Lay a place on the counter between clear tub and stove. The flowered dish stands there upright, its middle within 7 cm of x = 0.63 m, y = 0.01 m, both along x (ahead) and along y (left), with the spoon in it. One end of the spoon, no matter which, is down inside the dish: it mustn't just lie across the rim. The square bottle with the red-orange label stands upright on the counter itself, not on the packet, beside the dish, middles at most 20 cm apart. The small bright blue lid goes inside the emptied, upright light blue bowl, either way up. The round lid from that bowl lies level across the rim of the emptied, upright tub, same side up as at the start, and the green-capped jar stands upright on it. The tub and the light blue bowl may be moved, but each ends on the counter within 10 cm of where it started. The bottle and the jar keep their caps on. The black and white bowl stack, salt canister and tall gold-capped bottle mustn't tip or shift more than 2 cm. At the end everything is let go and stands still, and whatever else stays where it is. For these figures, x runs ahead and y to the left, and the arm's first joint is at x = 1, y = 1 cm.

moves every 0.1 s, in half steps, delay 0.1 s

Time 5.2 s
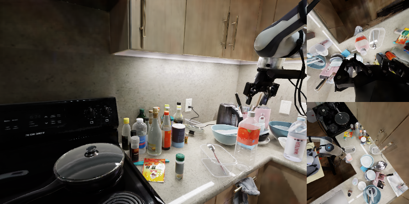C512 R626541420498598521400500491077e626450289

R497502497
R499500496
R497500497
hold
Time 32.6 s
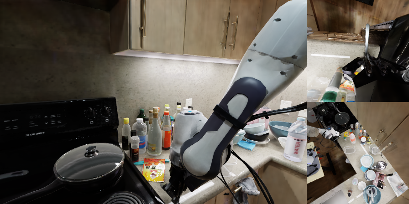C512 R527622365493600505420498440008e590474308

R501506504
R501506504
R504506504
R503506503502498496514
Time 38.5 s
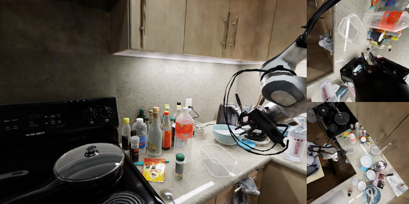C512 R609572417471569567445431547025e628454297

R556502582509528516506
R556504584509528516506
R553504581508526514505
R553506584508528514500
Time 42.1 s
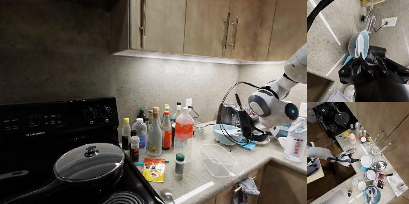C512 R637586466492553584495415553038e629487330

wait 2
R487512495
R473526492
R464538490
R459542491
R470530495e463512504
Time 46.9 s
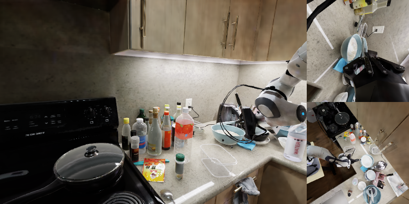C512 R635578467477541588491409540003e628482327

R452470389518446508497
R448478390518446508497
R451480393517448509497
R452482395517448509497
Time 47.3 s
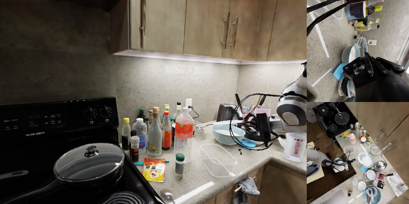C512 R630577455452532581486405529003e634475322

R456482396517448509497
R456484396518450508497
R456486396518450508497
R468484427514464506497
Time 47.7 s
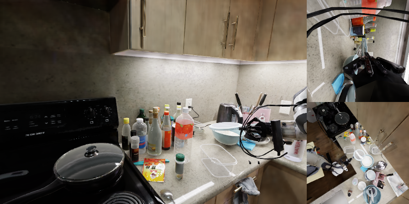C512 R624578440430525567485403520003e638475321

R469490428514466506497
R463494425514464506497
R469496434512468508497
R469500428512468508497
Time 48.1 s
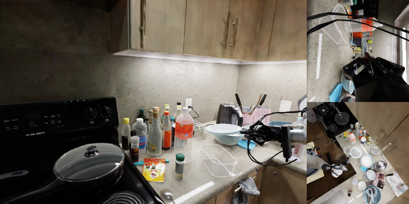C512 R619579429418520554486402514003e641475321

R468500424514466509497
R469498428514468509497
R470508427512468510497
R470518427512466510497
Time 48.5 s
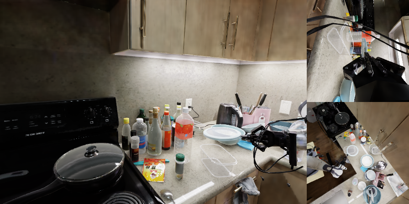C512 R614581418410515540488401510003e643478323

R475518441511472509497
R485528463511480506497
R492532483511486506497
R496532493511490506497
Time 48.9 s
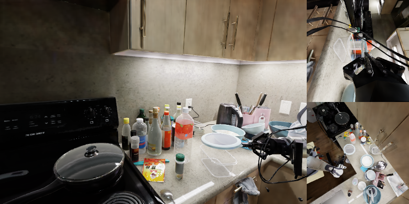C512 R610586409405512528490401508003e644482325

R497528497510492505497
R499518501510494505497
R500510503510496505497
R500504506510496505497
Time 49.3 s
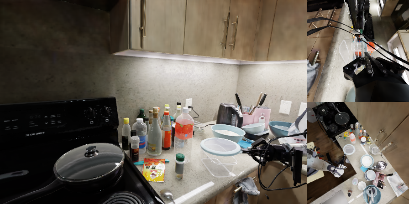C512 R609593407404511526490401507003e645487328

R500502506511496503497
R500502506511496503497
R500502506510496505497
R500502506510498505497
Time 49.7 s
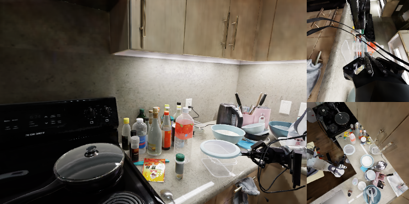C512 R609596407404511526490401507003e645489329

R500498506510498505497
R500492506510498505497
R500486506510498505497
R500482506510498505497
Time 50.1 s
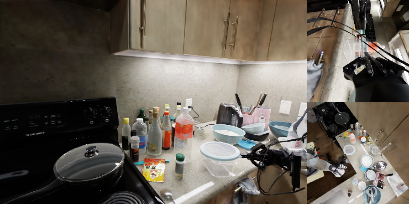C512 R609598407404511525490401507003e646491330

R500482506510498505497
R500482506510498505497
R501486504508498503497
R500492503
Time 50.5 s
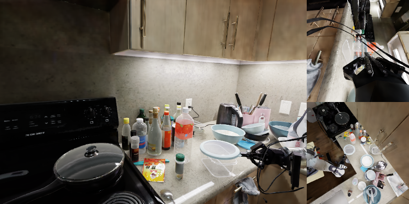C512 R609597408404510525491400504003e646491330

hold
hold
hold
hold
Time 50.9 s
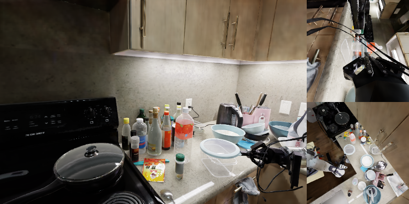C512 R609596408404508525492400502003e647491330

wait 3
R501506501
R501512504
R503518506
R503516506
R501518504
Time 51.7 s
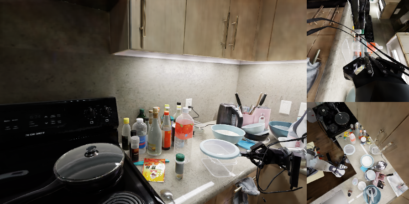C512 R609597408403508525492400502003e647492331

R501518504
R500516503
R500512503
R500506503
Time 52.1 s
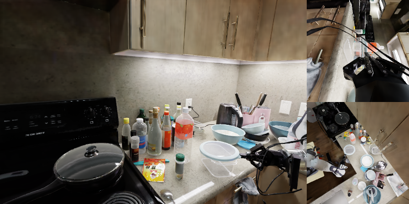C512 R609600408403509524492400502003e647494331

R501502504
hold
hold
hold
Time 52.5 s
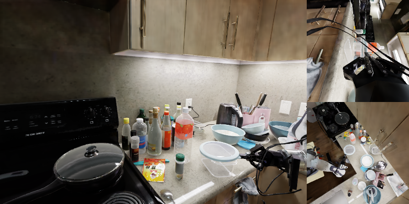C512 R609600409403509524492400502003e647495332

R501502501499502501540
R501502501499502501540
R501500501500502500540
R501500501500502500540
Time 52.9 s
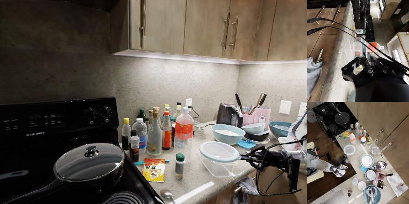C512 R609600409403508524492400502018e647495332

R499500501500502500540
R499500501500502500533
R499500501500502500524
R499500501500502500515
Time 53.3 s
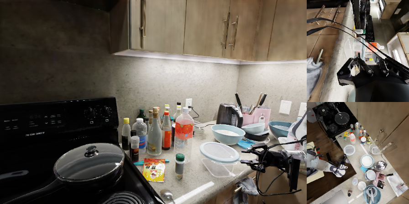C512 R609600409403508524492400502055e647495332

R501500501500502500506
hold
hold
hold
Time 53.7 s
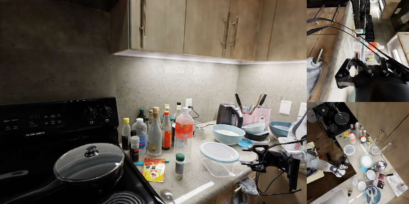C512 R610600409404508525492400502066e648495332

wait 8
R517500495
R533500491
R537478490
R533456489499498499500
R518428487496496490500
R503408486494494479500
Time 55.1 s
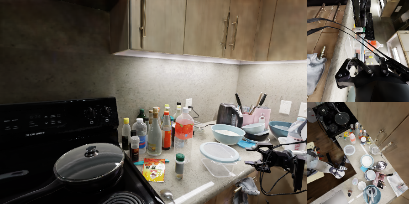C512 R615599409404509528492400502066e649493330

R488392484489492464500
R479384484484492453500
R460392480481492447500
R447404475481494444500
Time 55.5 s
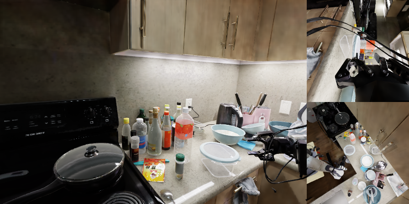C512 R615586411406523526477403504066e643480324

R429432467481496444500
R418456464482498446500
R411478462484498447500
R408490462484498450500
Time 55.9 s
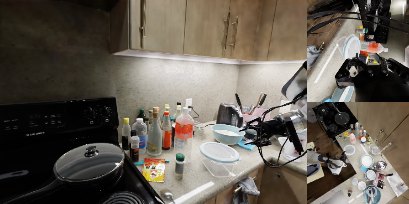C512 R605577410416549522451413509066e632465312

R432494468486498461500
R433494472487498463500
R434496476487498460500
R447494481490500466500
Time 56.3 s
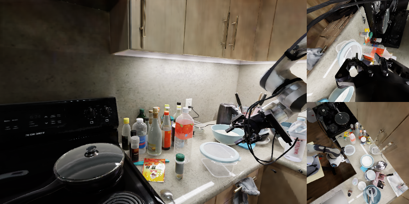C512 R592577407428567517434426513066e624459304

R433492483490500463500
R426492481490500460500
R440492485490500466500
R430490486492500464500
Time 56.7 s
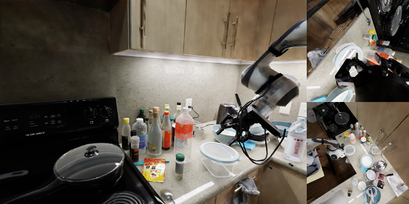C512 R582578405442580513422440516066e618457300

R427490489492500461500
R441490495493500466500
R428488498494500464505
R425490501493500460505
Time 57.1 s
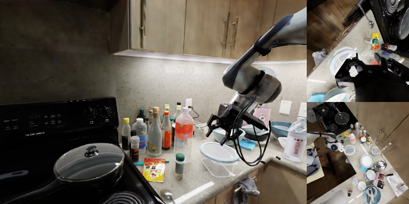C512 R571579402456590509412455517066e613457298

R440492506494502464500
R432496509493502463500
R427504510492502459500
R443506512492502464500
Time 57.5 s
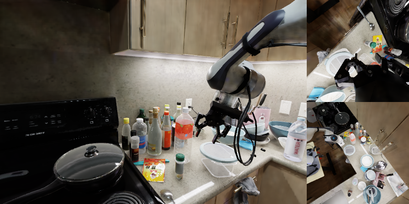C512 R560577399472596506406471517071e607458296

R433512513493502463500
R430520513492502461500
R438518516494502464500
R441530519495502472500
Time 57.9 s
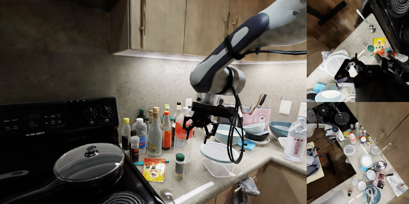C512 R550579398487599501402487518071e600461298

R454536521498502477500e452550533
R465538521499502482500e462546532
R471534519499502484500
R474524516499502487500
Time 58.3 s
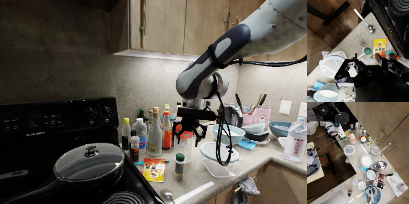C512 R542584398495600500402495518071e593467301

R478518515499502490500
R482514513499502493500
R487512512499500493500
R485512511499500493500
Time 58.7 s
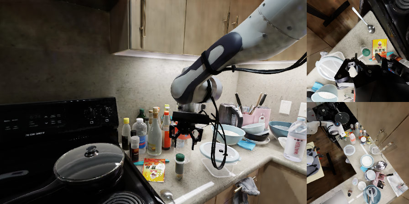C512 R539588399497600500402497518071e590470303

R484512509500502494500
R484514509500502494500
R487510509500502494500
R490506509
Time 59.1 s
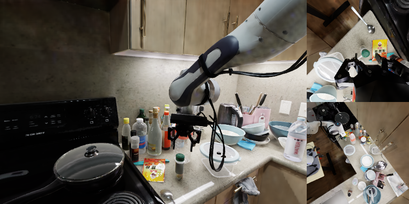C512 R538590399498600499402498518071e589472304

R491502511
R493498510
R493498510
R493498510
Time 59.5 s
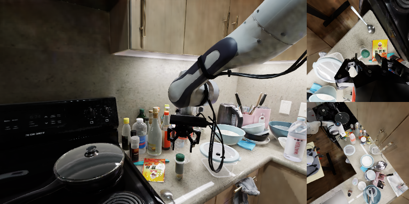C512 R537590399498600499402498518071e589472304

R494498508
R497500506
hold
hold
